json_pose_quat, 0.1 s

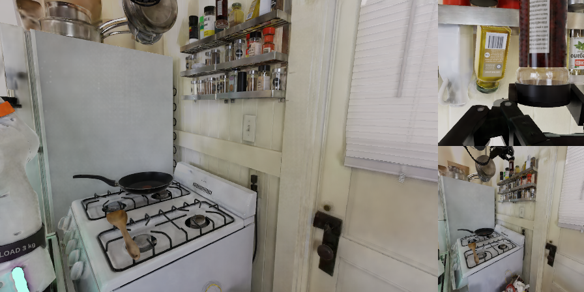R 589 -18 858, 95 18 -24, -19 98 -2, 49. Camera 76 -645 464, 63 75 -17, 77 -64 3
{"arm": {"position": [0.589, -0.018, 0.858], "rotation": [0.615, -0.080, 0.783, 0.052], "gripper": 0.049}}

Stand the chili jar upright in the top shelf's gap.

{"arm": {"position": [0.599, -0.017, 0.862], "rotation": [0.613, -0.071, 0.785, 0.056], "gripper": 0.009}}
